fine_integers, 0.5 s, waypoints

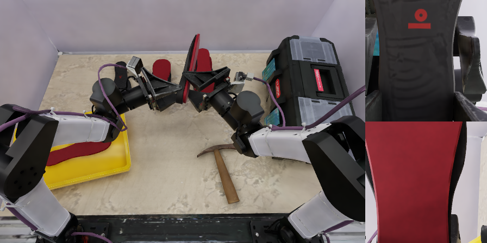R 394 -29 221, 81 59 7, 12 -5 -99, 90. L 364 6 220, 42 -90 8, -13 3 99, 50. Camera 0 -7 694, 49 -1 -87, -1 -100 0
39413,-2919,22130,-14279,6307,-8381,8976,36351,572,22013,14857,2470,4383,5025

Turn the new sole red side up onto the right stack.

39269,-2661,22353,-14022,6438,-8306,9040,36440,569,21985,14924,2525,4458,1073
